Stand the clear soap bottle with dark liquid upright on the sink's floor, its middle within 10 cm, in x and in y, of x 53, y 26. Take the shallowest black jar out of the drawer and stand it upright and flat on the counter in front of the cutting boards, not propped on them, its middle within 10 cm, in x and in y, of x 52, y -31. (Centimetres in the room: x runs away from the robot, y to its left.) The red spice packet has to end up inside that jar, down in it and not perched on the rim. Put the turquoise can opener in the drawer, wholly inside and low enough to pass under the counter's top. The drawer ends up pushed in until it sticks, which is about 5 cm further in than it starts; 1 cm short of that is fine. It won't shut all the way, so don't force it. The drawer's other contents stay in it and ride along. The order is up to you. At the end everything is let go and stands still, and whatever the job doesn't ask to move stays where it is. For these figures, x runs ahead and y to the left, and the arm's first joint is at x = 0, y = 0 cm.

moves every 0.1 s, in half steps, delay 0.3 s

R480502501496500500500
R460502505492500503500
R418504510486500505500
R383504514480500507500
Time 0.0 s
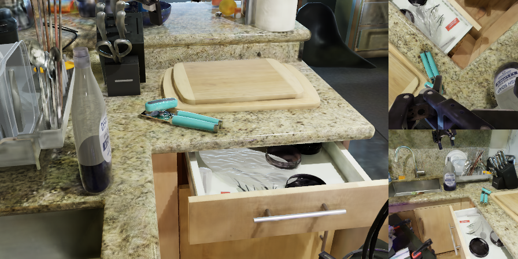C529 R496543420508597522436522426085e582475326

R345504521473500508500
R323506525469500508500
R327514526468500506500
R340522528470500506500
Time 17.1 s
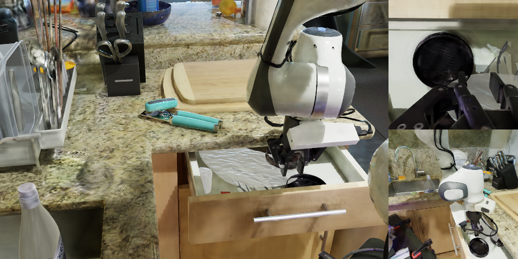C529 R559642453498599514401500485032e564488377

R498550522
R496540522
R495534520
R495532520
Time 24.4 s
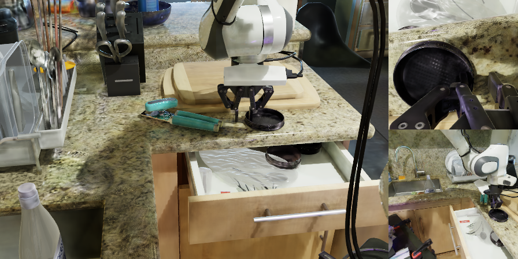C529 R533624487500599512400500501029e552494383

hold
hold
R500478498
R500456498
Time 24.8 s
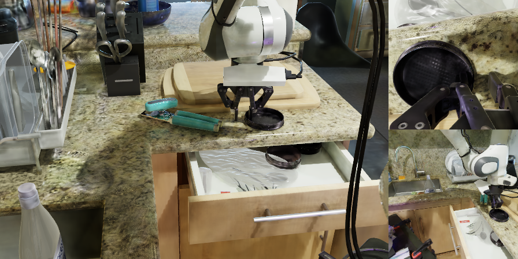C529 R533624488500599514400500503029e552495383

R497434488498498498508
R494412476496498500508
R485418427486498499506
R475430381476498500500
R466448332468496498500
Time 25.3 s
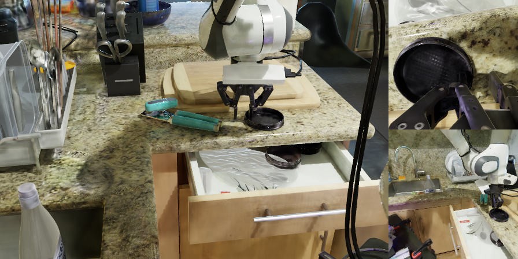C529 R532622489500599515400500503034e553494382

R461460298464496499500
R463478290462496499500
R467490292462496501500
R483530341472496500500
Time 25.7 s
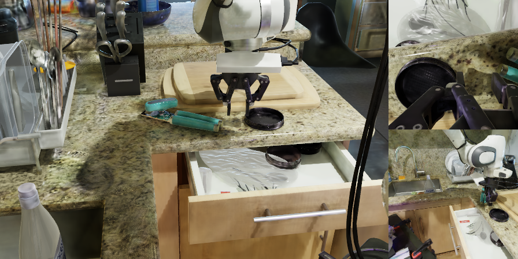C529 R527616476500600505400500502037e555489376

R492568388482498501500
R499598432490500503500
R501616464
R501606484
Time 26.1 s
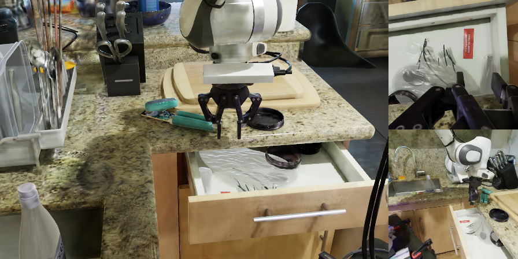C529 R522619452501599489400501500037e556485369

R500588494
R496548500
R494514502
R490490507498498506500
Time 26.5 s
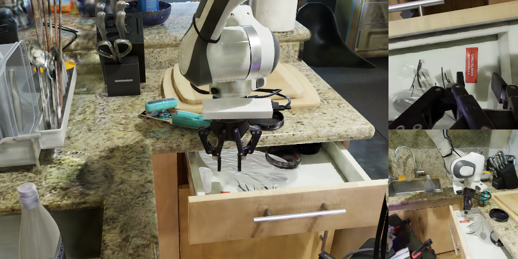C529 R522634445502599487400502501037e552488373

R490480507498498506500
R490480505498498506500
R492482503498498506500
R494484498
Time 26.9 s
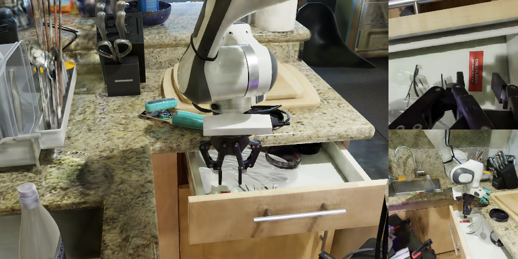C529 R523642445503599486400503501037e549492377

R498486496
R500488494
R501490492
R501494492
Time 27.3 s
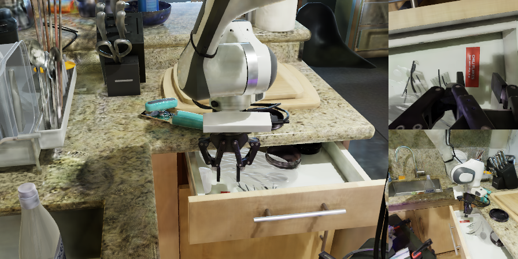C529 R522641446500599487400501501037e549492377

R502498494
R502500494
R502502496
R502502496
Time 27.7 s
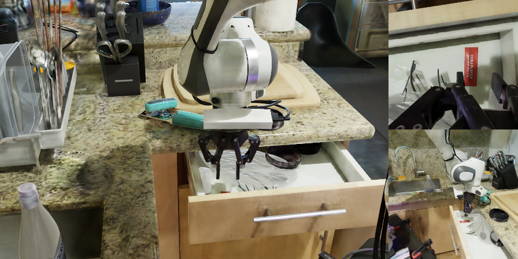C529 R521640446500599486400500500037e550491376

R502502498
hold
hold
hold
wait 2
